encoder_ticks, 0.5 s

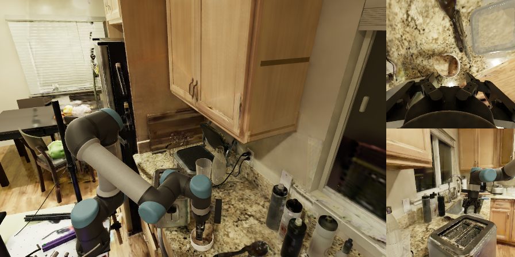R joints -232 -84 109 -112 -79 -18, 441 -268 145, 11 17 -98, -56 -80 -20, 85. Camera 127 -846 919, 39 82 -42, 90 -43 0
-591,1095,3291,779,1152,1848,85

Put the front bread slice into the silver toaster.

-597,1111,3286,770,1152,1837,85
